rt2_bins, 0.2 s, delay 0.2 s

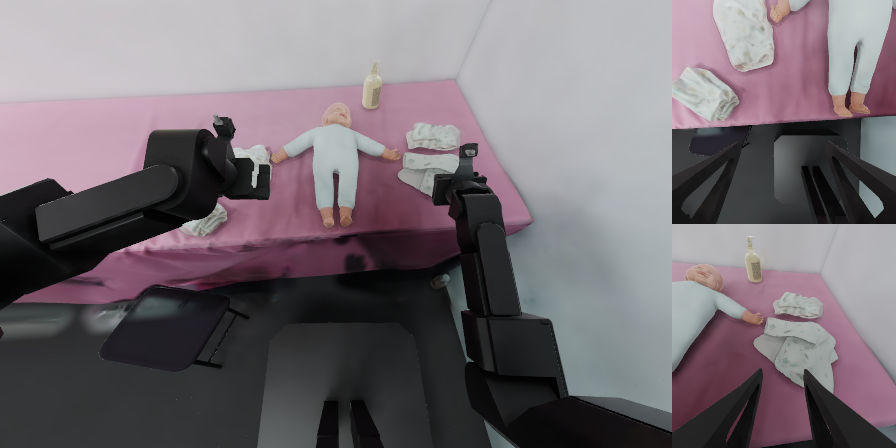R 595 -263 153, 88 -10 -46, -5 -99 13, 46. L 502 219 220, 35 0 -94, 0 -100 0, 99. Base. Camera 220 24 575, 49 0 -87, -1 -100 0

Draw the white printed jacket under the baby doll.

0 128 128 128 128 128 128 139 128 128 128 128 128 128 3 129 128 128
